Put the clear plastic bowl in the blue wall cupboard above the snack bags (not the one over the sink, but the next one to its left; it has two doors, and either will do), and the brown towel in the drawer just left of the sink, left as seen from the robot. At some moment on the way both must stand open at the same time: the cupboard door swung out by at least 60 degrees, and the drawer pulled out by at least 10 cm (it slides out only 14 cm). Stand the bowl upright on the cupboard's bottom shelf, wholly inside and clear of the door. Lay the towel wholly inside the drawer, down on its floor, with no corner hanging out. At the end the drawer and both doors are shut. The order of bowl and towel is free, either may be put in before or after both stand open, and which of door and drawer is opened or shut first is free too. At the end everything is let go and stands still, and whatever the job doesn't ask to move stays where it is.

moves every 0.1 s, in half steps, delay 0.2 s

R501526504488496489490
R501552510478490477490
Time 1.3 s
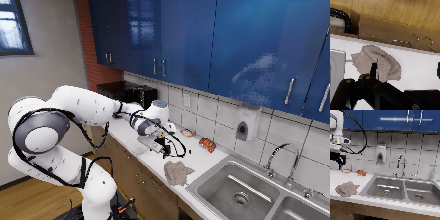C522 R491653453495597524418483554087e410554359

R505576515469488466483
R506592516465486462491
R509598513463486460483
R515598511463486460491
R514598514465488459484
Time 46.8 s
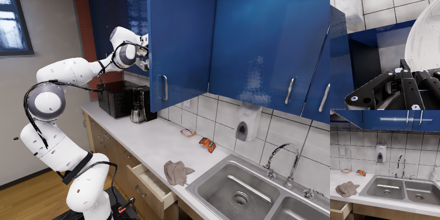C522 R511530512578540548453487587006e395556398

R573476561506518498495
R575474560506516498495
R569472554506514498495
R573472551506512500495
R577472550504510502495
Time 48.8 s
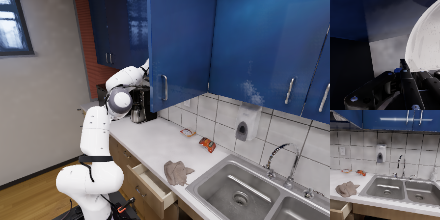C522 R555533552585535539463486592011e445574441

R496494493500502503510
R498494491
R498494494e511506501
R498494494e510506502
R499494496
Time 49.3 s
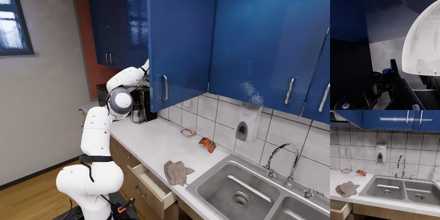C522 R555534552585536539464486592035e445575442

R502496499
hold
hold
hold
R486476486
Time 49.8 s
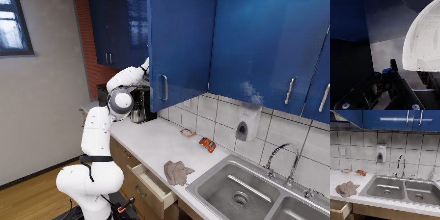C522 R555533552585537538464486592035e446575442

R469454473
R448446458
R431450446e417436449
R428466440498500507500
R426490432498498510500
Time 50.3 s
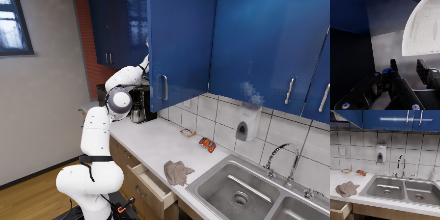C522 R552527550587533538465487593035e443574441

R431512428499498511500
R429528426500498513500
R446542449500494513500
R447550456502492512500
R448552458501492510500
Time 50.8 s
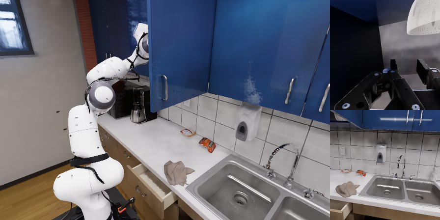C522 R537516537588533535467489594035e427563431

R443548454502494509500
R450550469502494509500
R456552477501494507500
R469554482500494506500
R474550482
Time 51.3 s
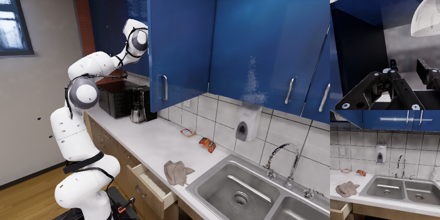C522 R526515526586535536466487593035e415556417

R478548487
R482546491e459504483
R486546496
R489546496
R489546496
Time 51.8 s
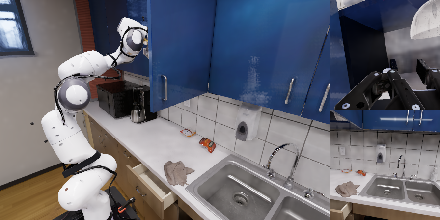C522 R520515521585536538465485592035e409555411

R492546497
R492546497
R496546501
R500546506
R502548509
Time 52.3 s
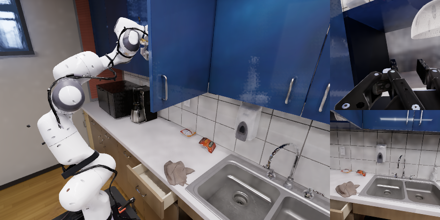C522 R517515518585536538465485593035e405556410

R506548510
R506548510
R508548512
R508544509
R507536505
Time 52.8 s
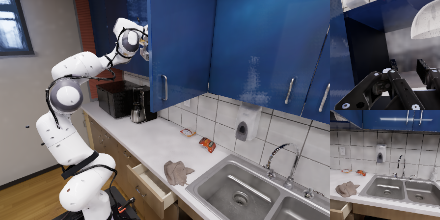C522 R516516518585536538465485592035e404556409

R506522500
R503510497
hold
hold
hold
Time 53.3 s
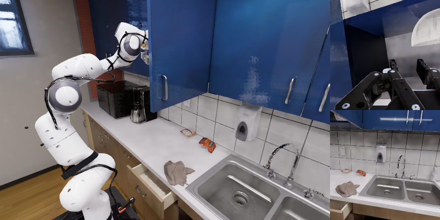C522 R517521519585537538464486592035e403556409

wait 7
R480500480500496497500
R462502456499490496500
R444506435498486494500
R452510441499488496500
R450516435498490494493
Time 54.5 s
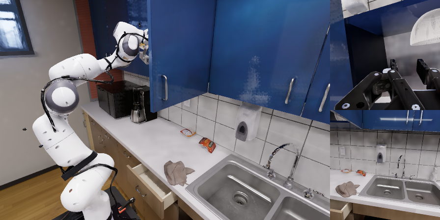C522 R515520516584536541461487591035e400556406

R450522432499488493493
R444526425496486493495
R454526437498490494500
R450528435498488494500
R447528435498488494500
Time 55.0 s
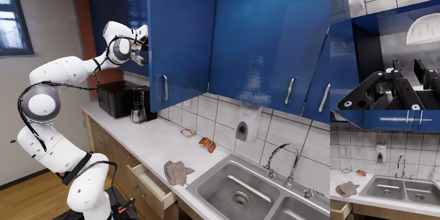C522 R505519505581534549452488587028e390558393

R442530429496484493500
R452528441498488494500
R450530438498488494494
R447530438496486495494
R442530432495484494495
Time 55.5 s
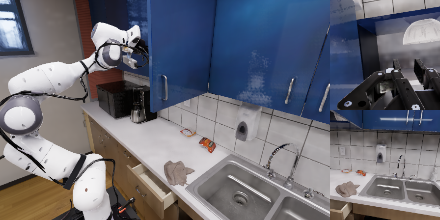C522 R496520493577531555445490583027e382562380

R452528447496486495500e465540435
R449530443495486494500e466544432
R447532440495486494500
R440532433495484494500
R450530448496488495500
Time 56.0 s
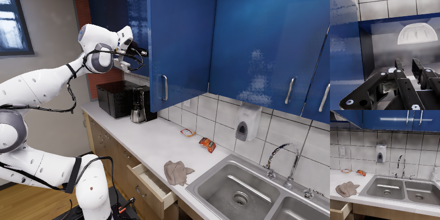C522 R487520482573529562437492578021e376569367

R448532442495486497494
R445534439493486495494
R442536432492484497495
R450534445492486497500
R451534439493484498500
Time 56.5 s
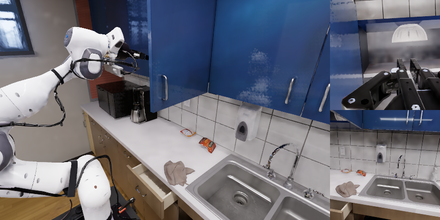C522 R478521470569525568431495572015e373577354

R454532434492484497500
R456532424492482497500
R464530439493484498500
R470530434495484497494
R477530430495482497494
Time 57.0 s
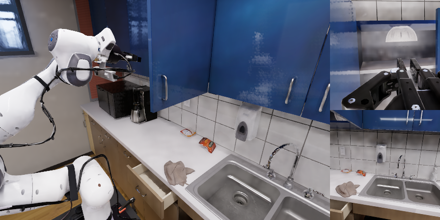C522 R470522457563523574424497565015e373587341

R481530419495480497500
R484528438494484500500e512552453
R491526434496484498500e518550453
R498524430496482498500
R506524421496482498500
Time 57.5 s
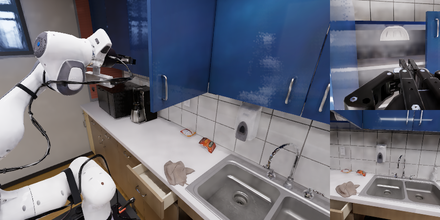C522 R467523443555521581417498556008e377597330

R503522439496484498500
R512520440496484498500
R519520439496484498500
R531520429495482497500
R526518444493486498500e520514480
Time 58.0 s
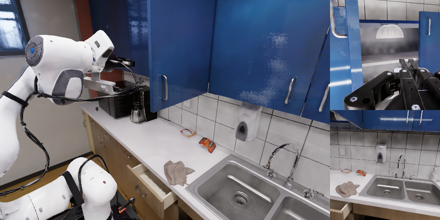C522 R469523429546518587412498548008e381604322

R533514443493486498495e524506482
R541510444493486498495
R550506439493486498500
R539504453494488500500
R552504469494486500500e538472489
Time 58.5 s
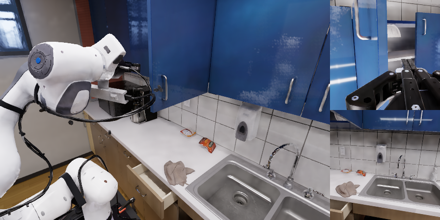C522 R476525416539516591408499539003e386608317

R567504483493484498500e546458489
R583506490493484498490
R586502521492486499496
R582500553490488501496
R576496577490490501500
